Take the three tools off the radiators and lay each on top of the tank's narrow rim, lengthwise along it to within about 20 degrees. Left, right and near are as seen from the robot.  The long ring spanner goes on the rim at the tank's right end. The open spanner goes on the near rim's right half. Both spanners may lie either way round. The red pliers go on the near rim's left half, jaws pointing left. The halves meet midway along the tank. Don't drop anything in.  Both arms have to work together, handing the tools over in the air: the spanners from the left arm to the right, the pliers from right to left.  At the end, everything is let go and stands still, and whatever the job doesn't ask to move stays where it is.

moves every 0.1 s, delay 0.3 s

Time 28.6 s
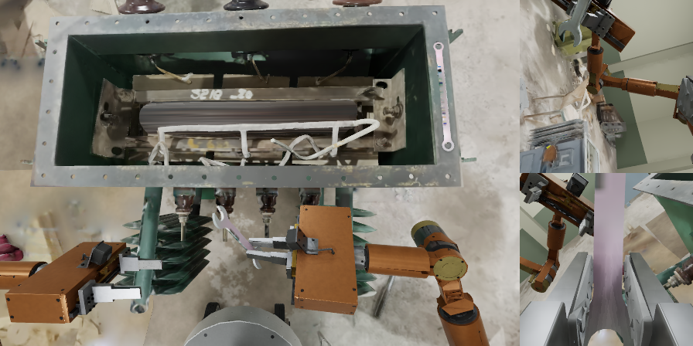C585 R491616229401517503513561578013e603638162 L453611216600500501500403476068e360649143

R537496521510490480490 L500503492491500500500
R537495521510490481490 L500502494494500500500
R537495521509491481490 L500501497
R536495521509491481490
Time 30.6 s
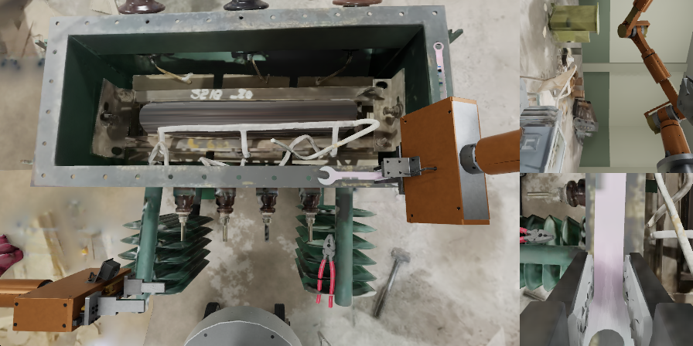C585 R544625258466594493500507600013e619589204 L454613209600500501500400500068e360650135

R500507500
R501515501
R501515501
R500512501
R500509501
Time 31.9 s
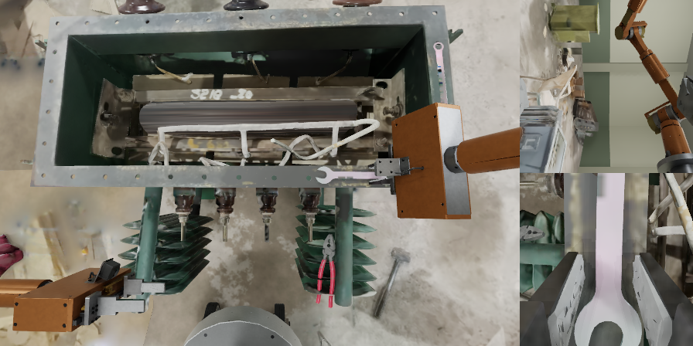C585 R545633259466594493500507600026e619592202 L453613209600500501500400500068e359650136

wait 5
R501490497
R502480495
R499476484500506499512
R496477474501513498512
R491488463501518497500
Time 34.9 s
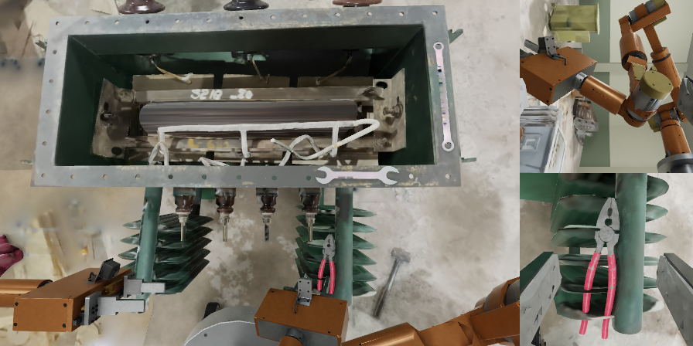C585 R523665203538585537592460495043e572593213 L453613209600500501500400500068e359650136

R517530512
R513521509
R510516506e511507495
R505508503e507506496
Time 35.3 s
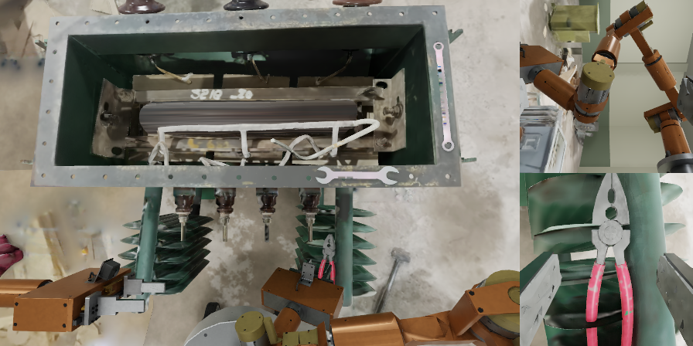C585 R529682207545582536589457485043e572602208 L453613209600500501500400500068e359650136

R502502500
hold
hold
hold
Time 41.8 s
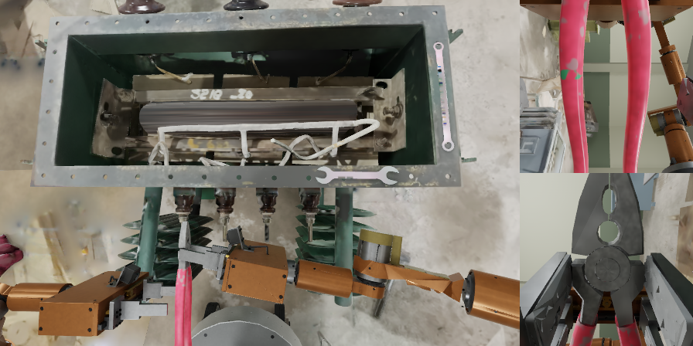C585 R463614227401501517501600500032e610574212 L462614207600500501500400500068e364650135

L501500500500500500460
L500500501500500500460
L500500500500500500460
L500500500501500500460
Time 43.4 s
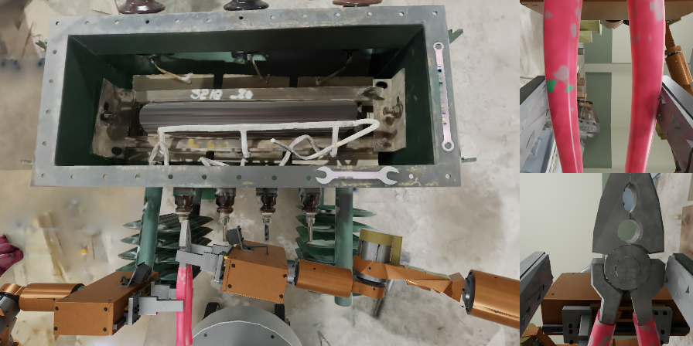C585 R463613227402500517500600499051e611574212 L466616207600501501501400500042e363650136

R523500498 L473499502498499501490
R533501499 L471500508494494506490
R538501500 L477500512489490511490
R534500500 L485500515488487513490
R529500499 L491499515488487514490
R522500499 L493498515488487515490
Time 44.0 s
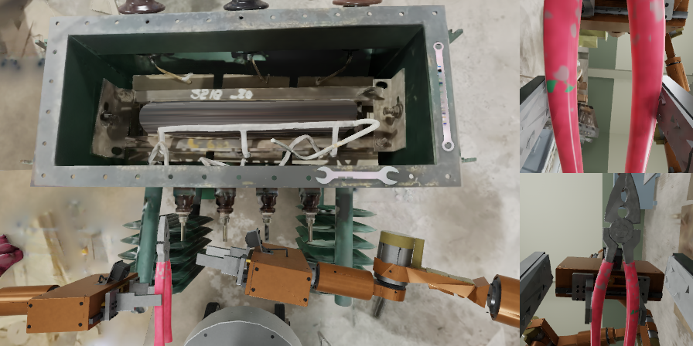C585 R473613226401500517500600499051e617570210 L456615209599508507507401509042e358650136

R516500500 L493498516488487515490
R508500500 L493498516488487514490
R502500500 L493497516487487514490
L493497516487487514490
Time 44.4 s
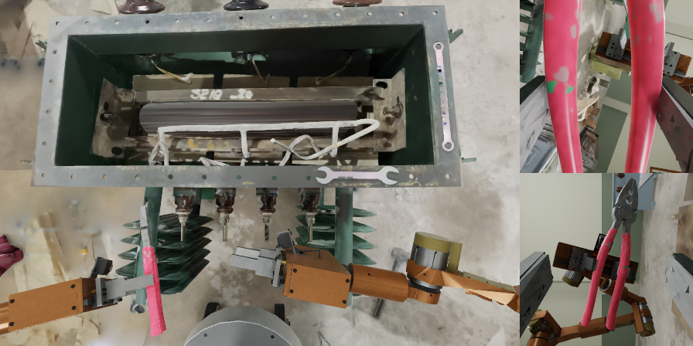C585 R484613226401500517500600499051e624565207 L452615215592532521524408532042e358648143

L494497517488487515490e528482544
L494497516487487515490e531479544
L494495515487487514490
L493496516487487514490
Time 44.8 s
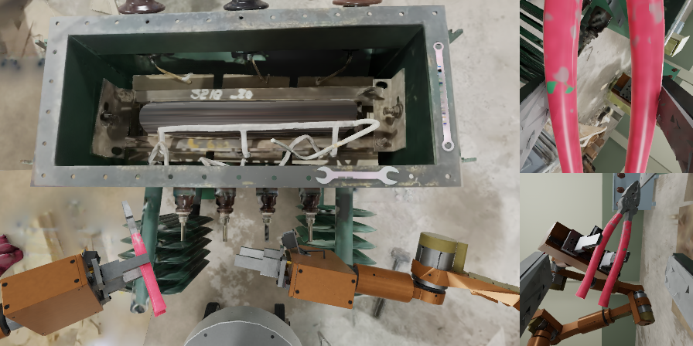C585 R485613226401500517500600500051e626564207 L449616221578556529534424556042e365643159

L493496516487487514490
L493496516487487514490
L493496516487487515490
L493496515486487515490
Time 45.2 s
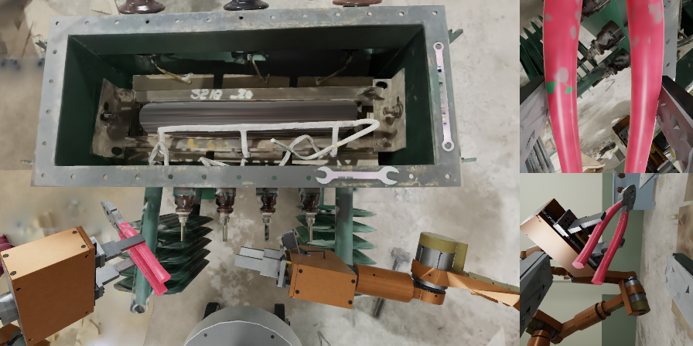C585 R485613226401500517500600500051e626564207 L445615227558577528535446577042e376633177

L494496515486487514490
L494496515487487514490
L493496514487487514490e513467525
L493496514486487514490e510466524
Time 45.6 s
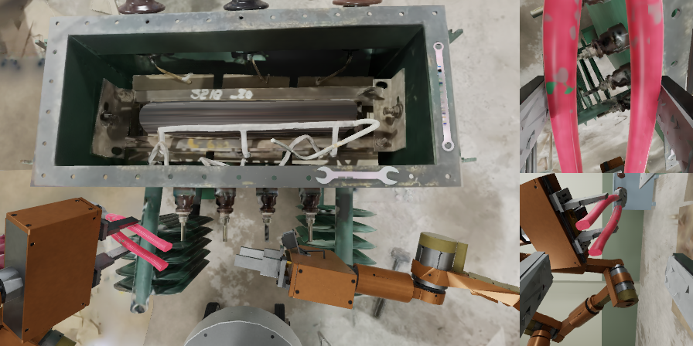C585 R485613226401500517500600500051e626564207 L442614233534592519527471592042e387620190

L492496515486487514490
L494504519489488513490
L496512522491490511490
L496519522494494506490
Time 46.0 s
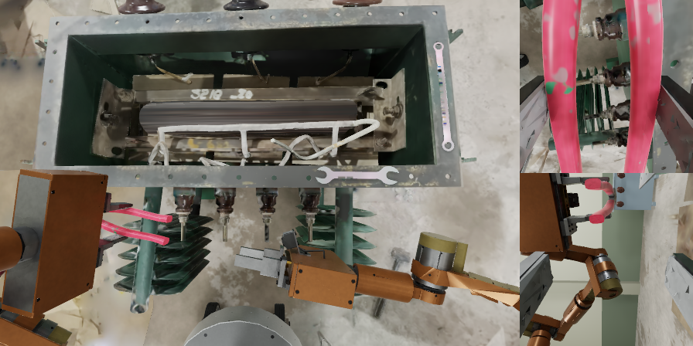C585 R485613226401500517500600500051e626564207 L439614239512599503512495599042e393607199

L498523521498498502490
L499520515
L499515511
L499508505
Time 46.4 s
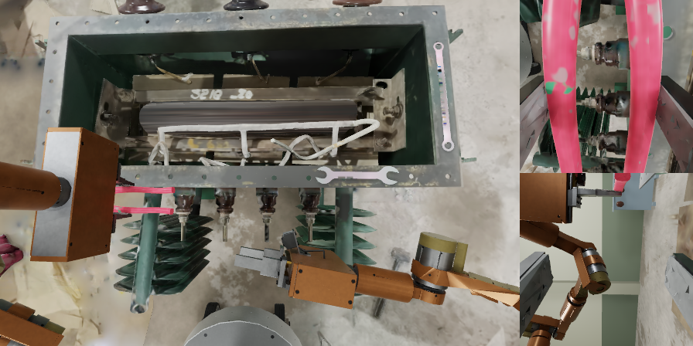C585 R485613226401500517500600500051e626564207 L438620247500600492501508600042e395600204

L499502501
hold
hold
L499506505
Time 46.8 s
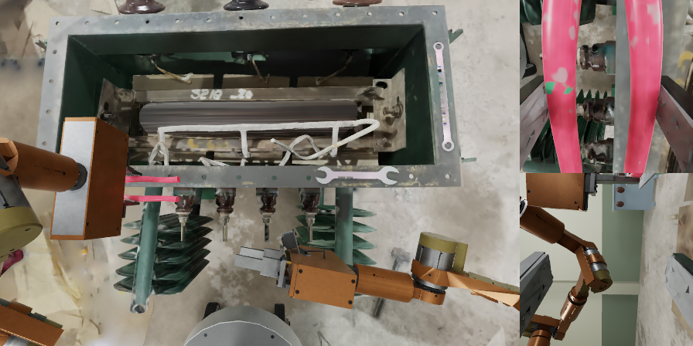C585 R485613226401500517500600500051e626564207 L438625251500600492500508600042e394600204

L499513511
L499515512
L499514511
L499510508
L499508505
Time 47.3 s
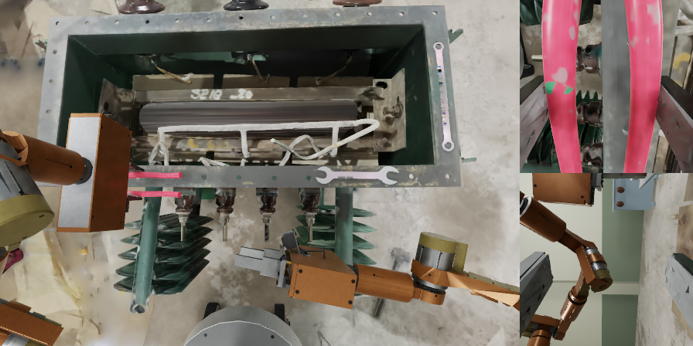C585 R485613226401500517500600499051e626564207 L438629254500600492500508600042e393600204

L500507504
L500507504
L500505503e493499503
L499504502e493499503
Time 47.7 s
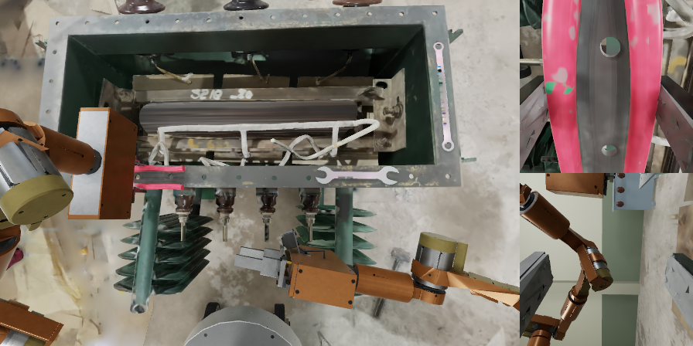C585 R485613226401500517500600499051e626564207 L438633257500600492500508600042e392600204

L498502502500499500518
L500500500500500500518
L500500500500500500513
hold
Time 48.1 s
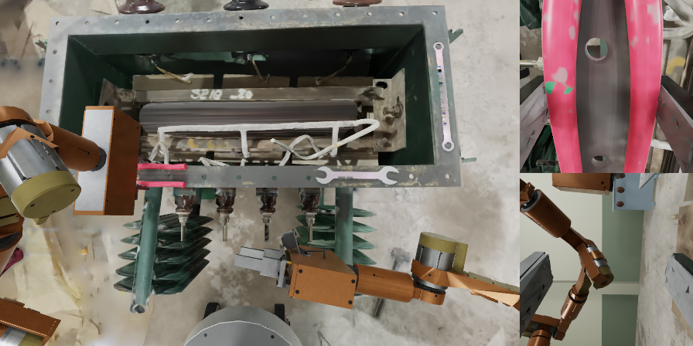C585 R485613226401500517500600499051e626564207 L438635258500600492500508600044e391599205

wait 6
L500491500
L500481500
L498470494
L496463489
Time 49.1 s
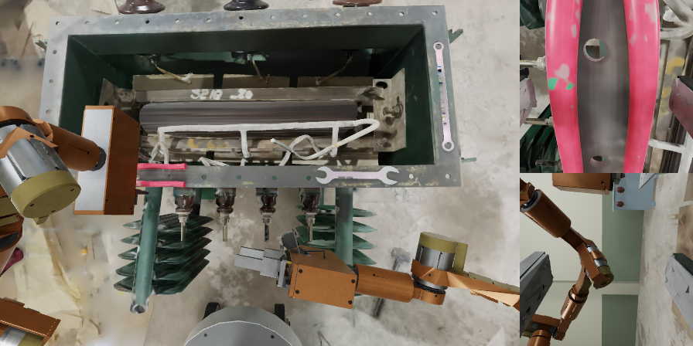C585 R485613226401500517500600499051e626564207 L438634258500600492500508600061e391599205

L491468478
L487476467
L487484468
L489489473
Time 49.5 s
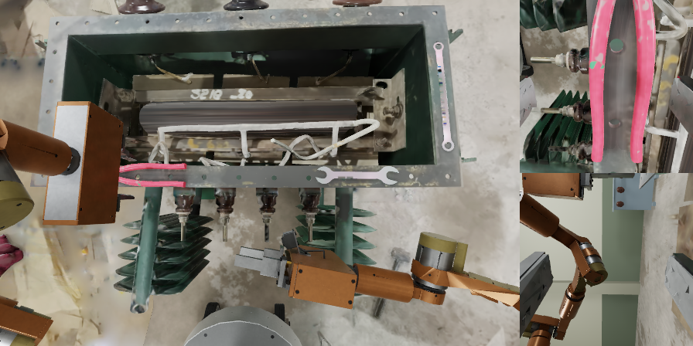C585 R485613226401500517500600499051e626564207 L436621255499600493500507600061e391596207

L492492480
L494494485
L498497493
hold
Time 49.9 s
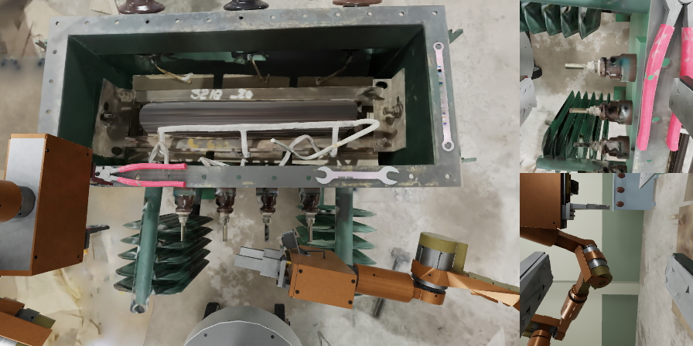C585 R485613226401500517500600499051e626564207 L431614243499600493500507600061e390600205

hold
hold
hold
hold
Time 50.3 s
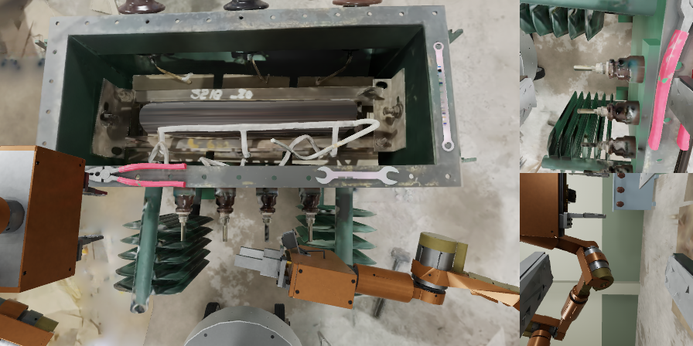C585 R485613226401500517500600499051e626564207 L430613240499600493500507600061e391601204

hold
hold
hold
hold
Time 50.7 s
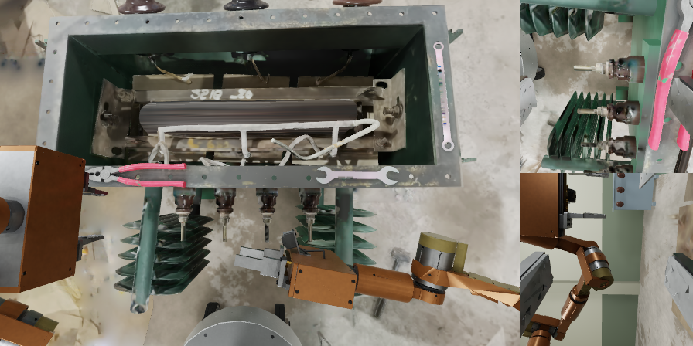C585 R485613226401500517500600499051e626564207 L430613240499600493500507600061e391601204

hold
hold
hold
hold
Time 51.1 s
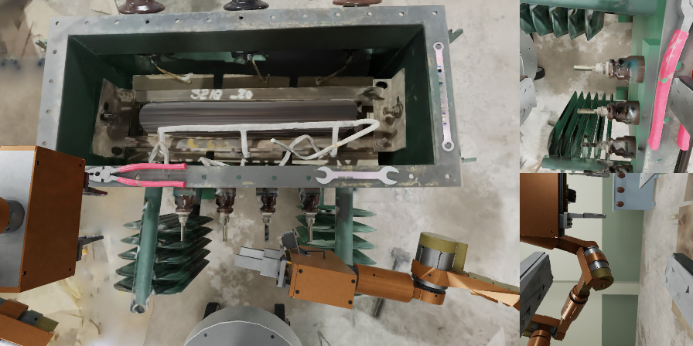C585 R485613226401500517500600499051e626564207 L430613240499600493500507600061e391601204

hold
hold
hold
hold
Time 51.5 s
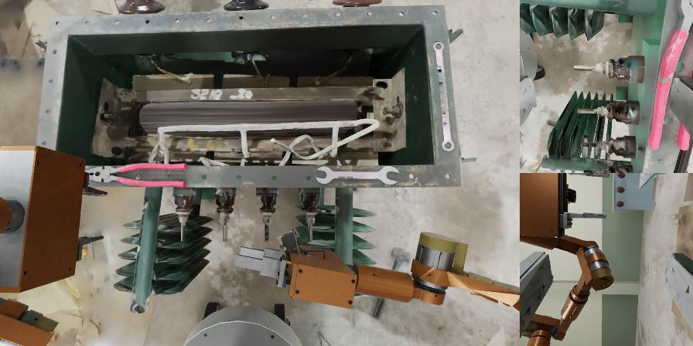C585 R485613226401500517500600499051e626564207 L430613240499600493500507600061e391601204

done
